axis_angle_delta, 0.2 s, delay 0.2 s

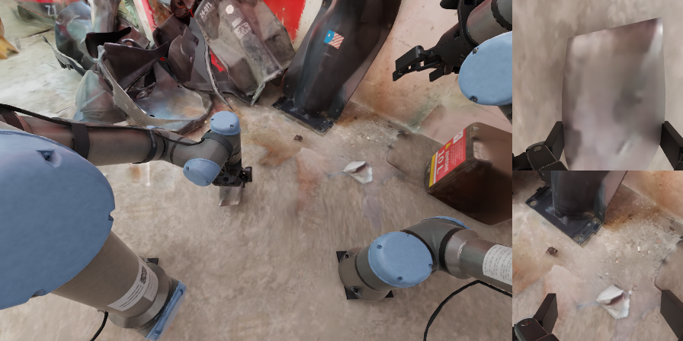R 373 -407 425, 49 1 -87, -1 -100 -2, 88. L 310 56 32, -1 0 -100, 8 100 0, 82. Camera -110 6 749, 56 -5 -83, -4 -100 3

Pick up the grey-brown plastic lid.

left position: 0.1 0.0 1.9; rotation: -0.01 -0.07 1.00 5.8; gripper: 4.2
